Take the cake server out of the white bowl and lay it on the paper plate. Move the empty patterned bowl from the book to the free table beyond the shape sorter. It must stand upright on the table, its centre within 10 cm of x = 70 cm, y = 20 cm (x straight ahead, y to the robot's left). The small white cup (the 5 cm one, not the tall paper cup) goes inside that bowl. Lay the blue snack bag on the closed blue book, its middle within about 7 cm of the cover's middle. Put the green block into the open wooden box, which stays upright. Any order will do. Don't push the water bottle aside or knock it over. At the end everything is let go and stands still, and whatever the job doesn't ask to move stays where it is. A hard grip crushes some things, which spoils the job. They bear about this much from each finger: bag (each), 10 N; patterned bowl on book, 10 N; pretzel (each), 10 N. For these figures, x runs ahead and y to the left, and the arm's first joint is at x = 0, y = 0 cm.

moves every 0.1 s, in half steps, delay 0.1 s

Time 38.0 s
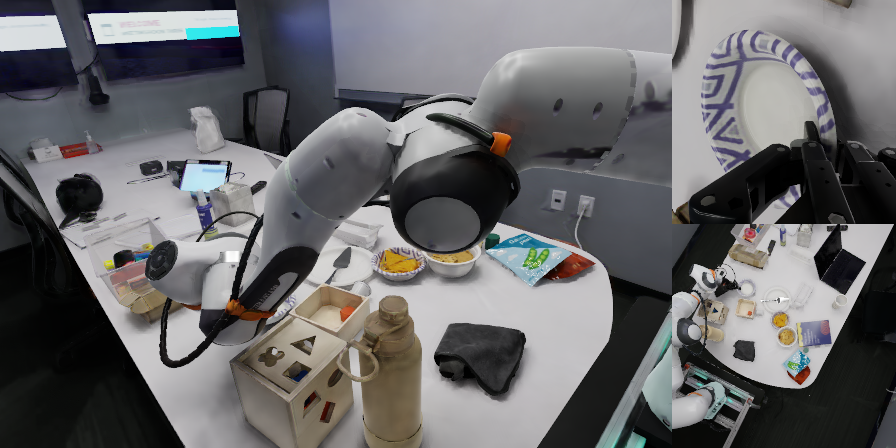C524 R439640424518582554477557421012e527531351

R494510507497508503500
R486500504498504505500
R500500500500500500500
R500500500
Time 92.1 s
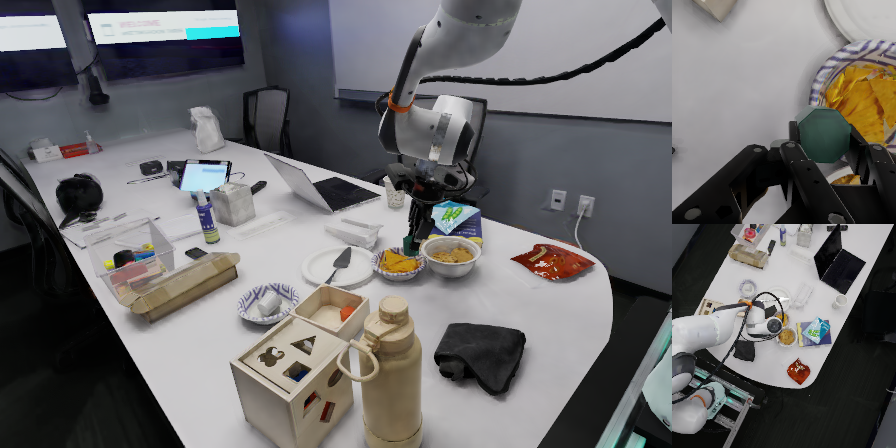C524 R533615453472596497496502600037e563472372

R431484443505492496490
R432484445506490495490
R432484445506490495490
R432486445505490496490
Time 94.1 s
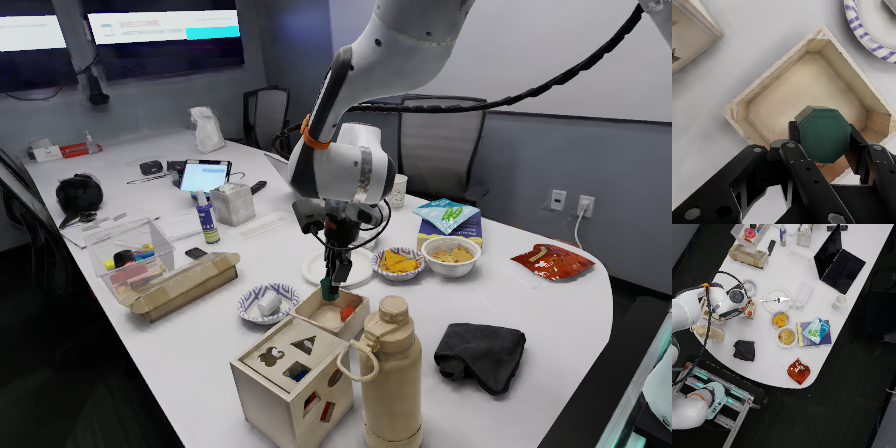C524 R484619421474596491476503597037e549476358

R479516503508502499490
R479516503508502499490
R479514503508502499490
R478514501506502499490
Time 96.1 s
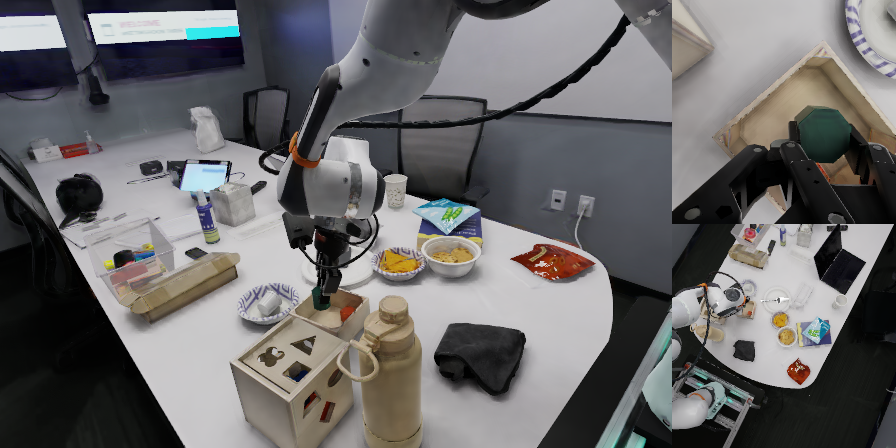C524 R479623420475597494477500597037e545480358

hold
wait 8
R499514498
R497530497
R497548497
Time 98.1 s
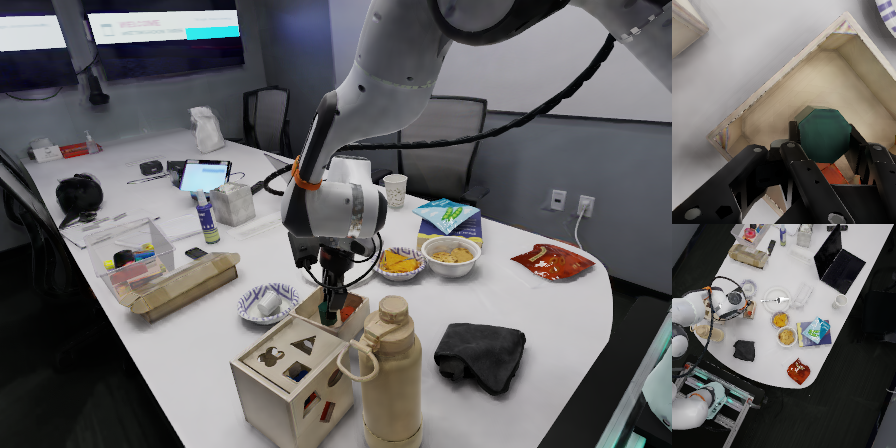C524 R482634418478597494478501598037e542485361

R479532507501498506490
R479528507501498506490
R479526507501498506490
R479520507501496506490
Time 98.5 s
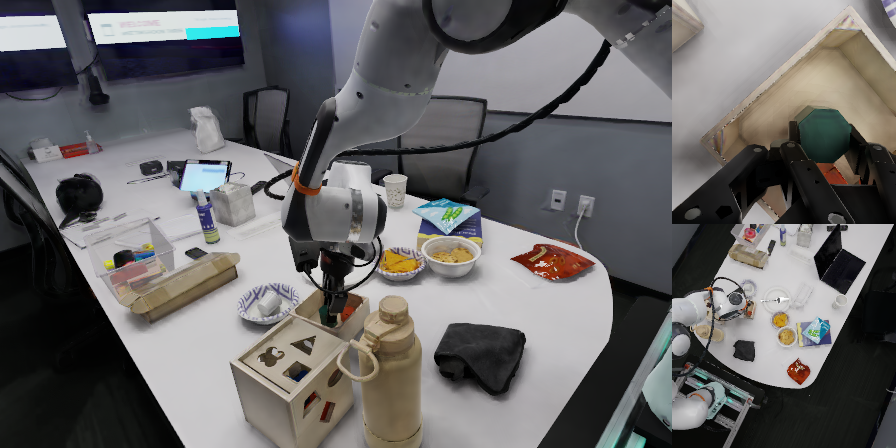C524 R482636419478597494478501598037e542487361

R481518506501496506490
R481516506501498506490
R481514506501498506490
R481514506501498506490
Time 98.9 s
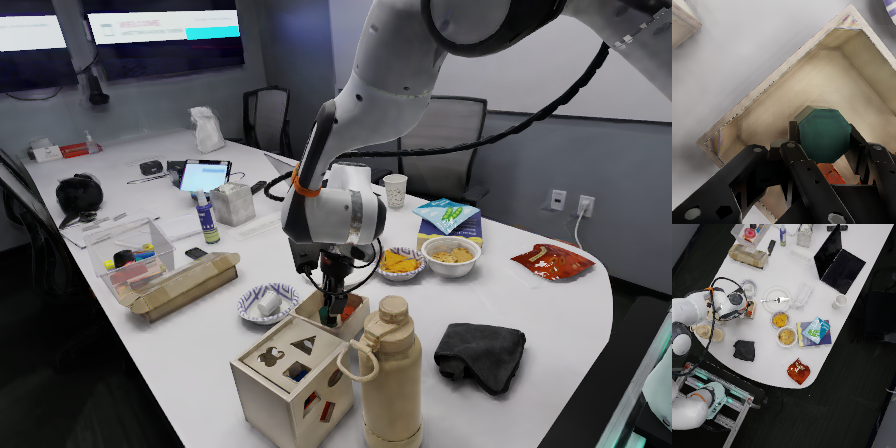C524 R482637419478597494478501598037e541488362

R480514505501498506490
R485514505
R491512504
R495506502
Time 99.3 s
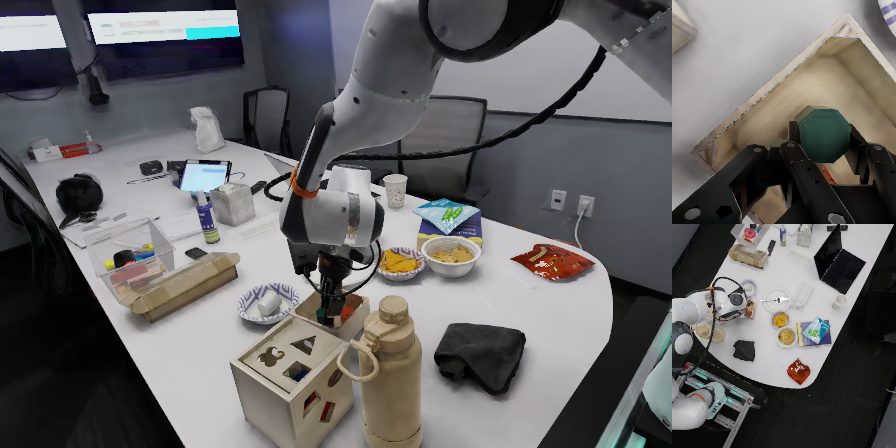C524 R480638419475597494478501597037e541489362

hold
hold
hold
hold
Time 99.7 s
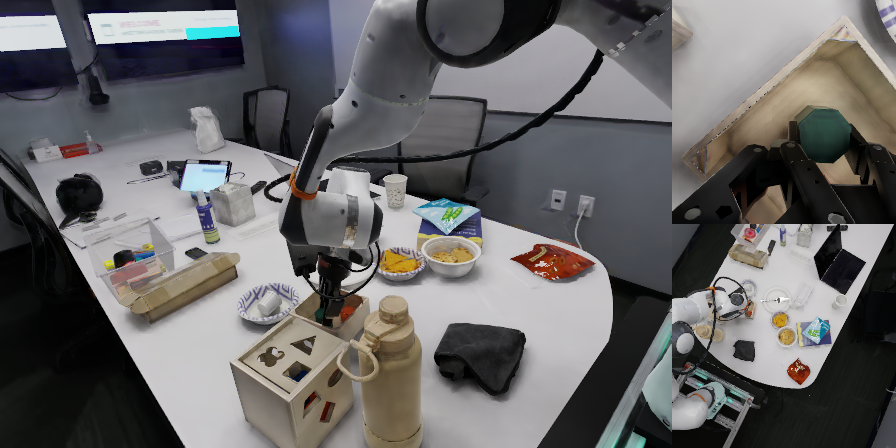C524 R479639420475597494477500597037e541490363

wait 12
R502498499500500500514
R502498499500500500513
R502498499500500500513
R502498499500500500507
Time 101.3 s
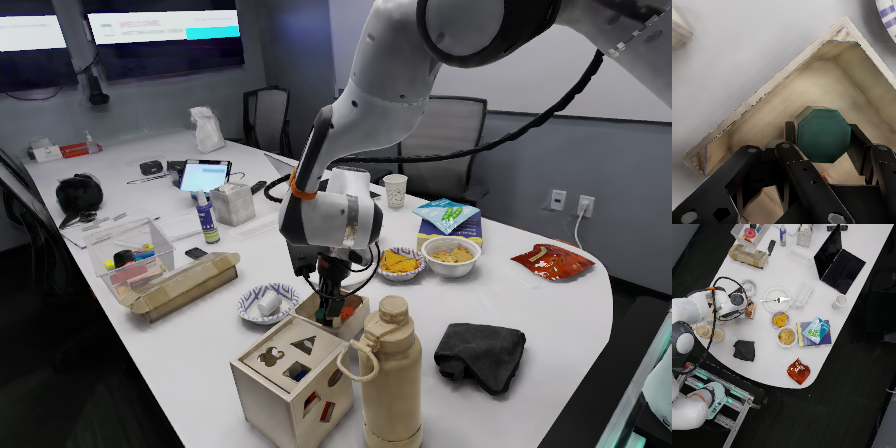C524 R479639420475597494477500597047e541490363

hold
hold
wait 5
R505480502
R512458501
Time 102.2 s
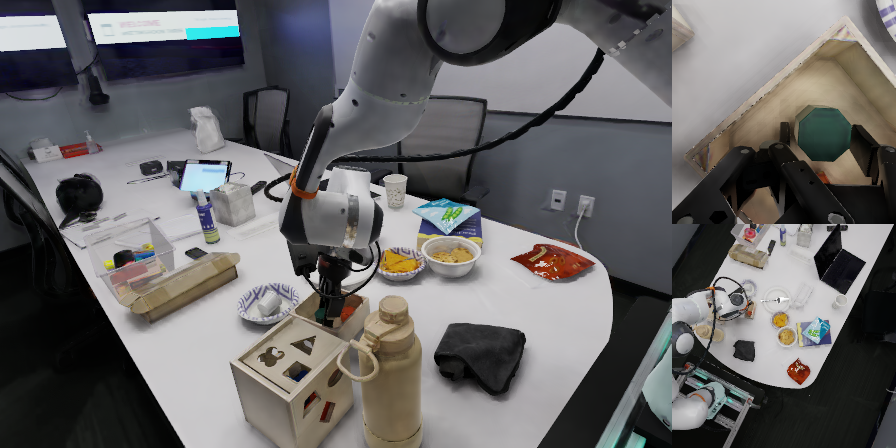C524 R479638419475597494477500597050e541489363

R517418503
R524384505
R526358499
R525346491
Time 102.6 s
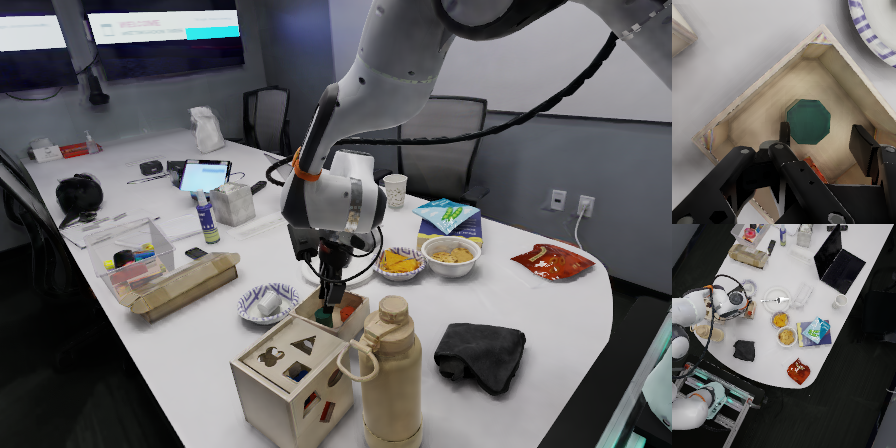C524 R480625422473596496477498597050e546481360

R521358484496500495537
R517376479495502494537
R517424479495502494534
R514464483497502493525
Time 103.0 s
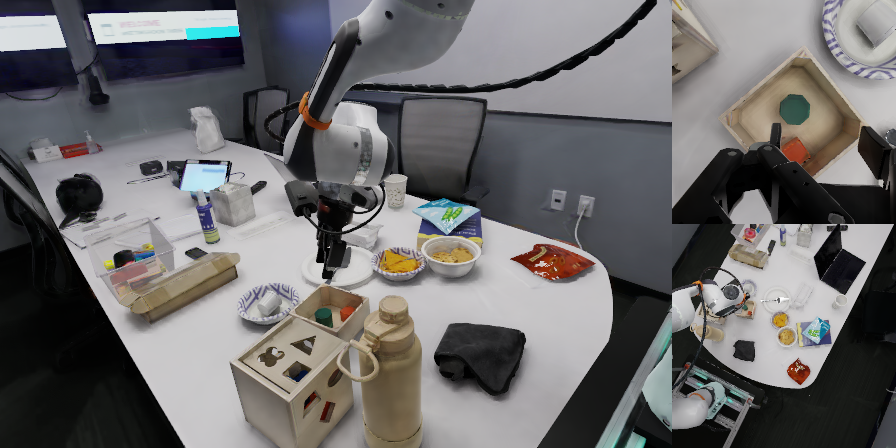C524 R481605422472596495476498597072e553469355

R514492487497502493515
R512506492499504492506
R507506497499504492500
R504502500499502492500
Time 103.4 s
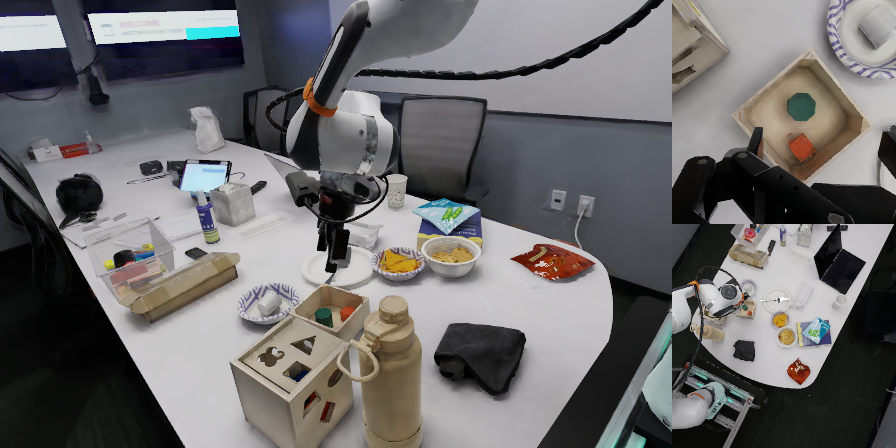C524 R483604420473596494476499597087e556467353

R500502500499502494500
hold
R495500504
R495502504
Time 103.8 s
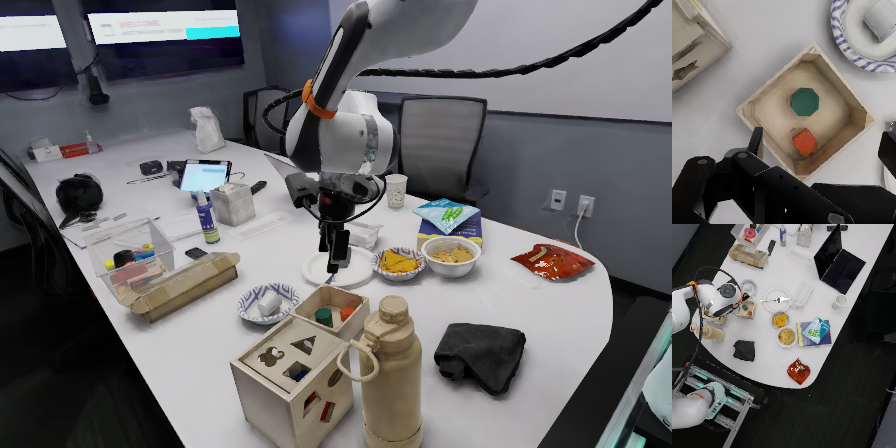C524 R484604420475597494477500597087e555466353

R496502506
R496502506
R495502504
R495504504
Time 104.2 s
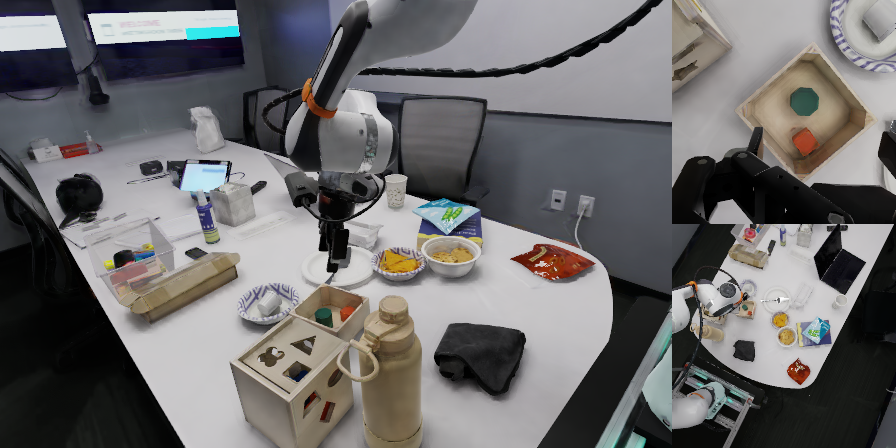C524 R483603420475597494477500597087e555467353

R497504503
R499504503
hold
hold
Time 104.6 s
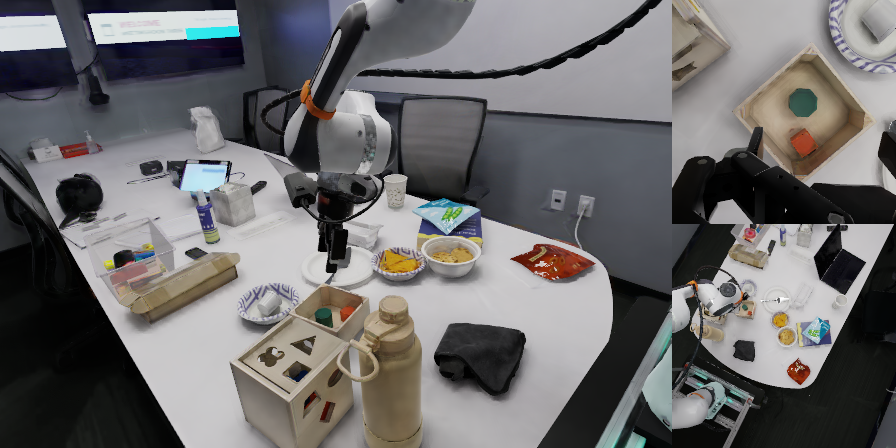C524 R483604420475597494477500597087e555467353

hold
hold
hold
hold
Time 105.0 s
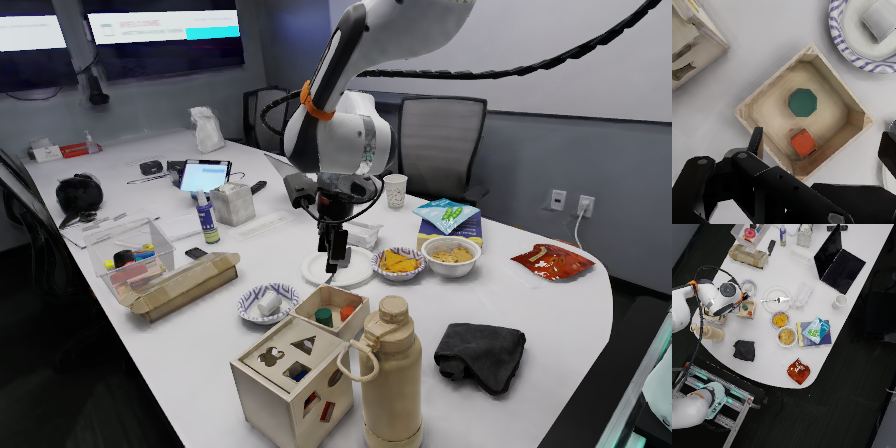C524 R483604420475597494477500597087e555467353

hold
hold
hold
hold
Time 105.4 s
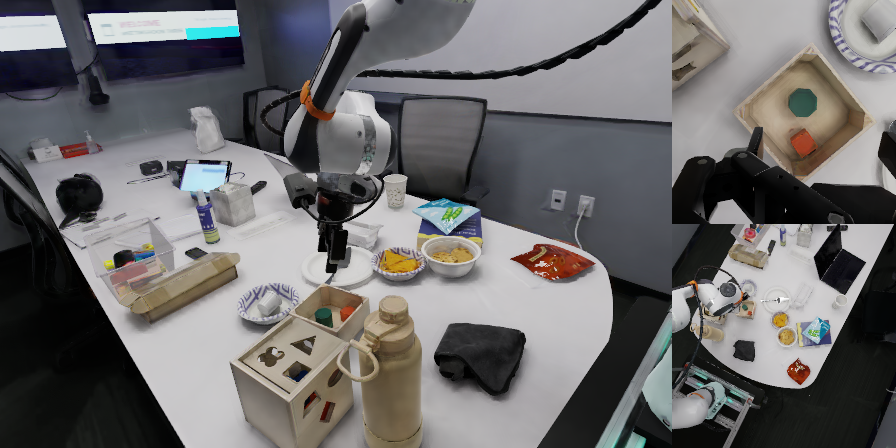C524 R483604420475597494477500597087e555467353

hold
hold
hold
hold
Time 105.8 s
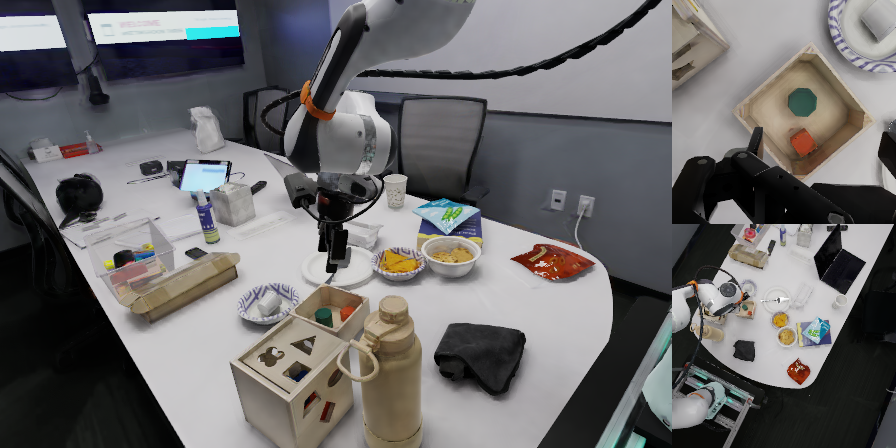C524 R483604421475597494477500597087e555467353

done
